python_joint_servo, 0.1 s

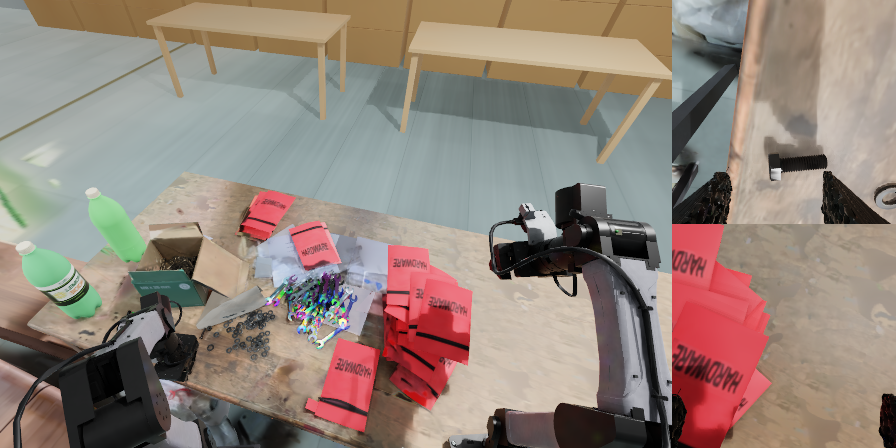R joints -13 76 99 -84 -7 -12, 274 -347 323, 50 2 -87, 2 -100 -1, 94. L joints 25 85 44 -47 0 -58, 205 404 30, 2 1 -100, 99 -15 1, 46. Camera -123 46 867, 70 -3 -71, -5 -100 0
right.servo_j([-0.222, 1.326, 1.729, -1.466, -0.126, -0.205])
right.gripper.move(0.094)
left.servo_j([0.428, 1.484, 0.762, -0.821, -0.006, -1.005])
left.gripper.move(0.046)

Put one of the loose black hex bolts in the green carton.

left.servo_j([0.419, 1.482, 0.765, -0.790, -0.003, -1.032])
left.gripper.move(0.047)
